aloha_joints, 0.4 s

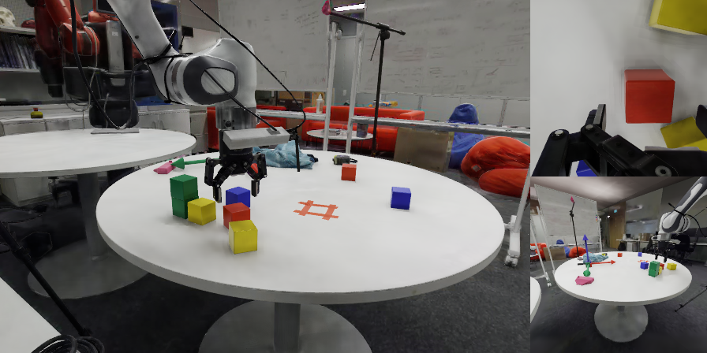R joints -8 23 -3 -122 3 145 -79, 564 -114 68, 0 0 -100, -91 42 0, 89. Camera 26 -580 333, 78 56 -28, 59 -81 1
[-0.143, 0.403, -0.054, -2.130, 0.053, 2.538, -1.383, 1.00]

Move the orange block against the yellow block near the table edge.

[-0.147, 0.481, -0.047, -2.126, 0.061, 2.610, -1.407, 0.95]
